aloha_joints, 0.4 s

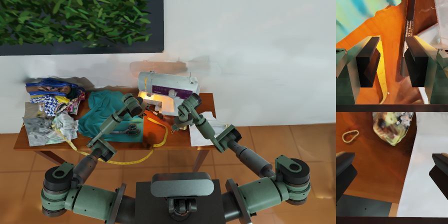R joints 152 -105 -105 -82 4 132 25, 430 -87 111, 21 -11 -97, 23 -96 16, 69. L joints 37 93 -61 -87 -27 105 -112, 554 148 89, 29 -20 -94, 77 -53 35, 25. Camera -100 42 1231, 49 -3 -87, -4 -100 1
[0.654, 1.625, -1.057, -1.521, -0.478, 1.831, -1.962, 0.33, 2.645, -1.833, -1.841, -1.437, 0.069, 2.303, 0.433, 0.92]

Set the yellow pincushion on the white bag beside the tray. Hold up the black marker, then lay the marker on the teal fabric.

[0.643, 1.630, -1.038, -1.387, -0.484, 1.685, -1.885, 0.32, 2.620, -1.885, -1.897, -1.341, 0.033, 2.199, 0.578, 0.90]
